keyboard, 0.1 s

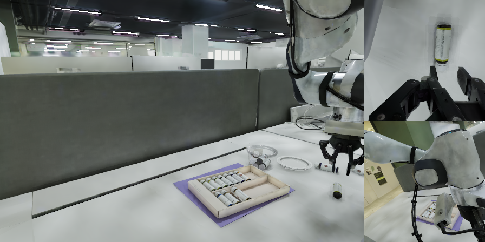R 514 329 635, 0 100 -1, -81 1 58, 29. Camera 404, -1 23 97, 100 2 0

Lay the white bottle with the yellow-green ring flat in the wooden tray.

> a1 f2 s1 z3
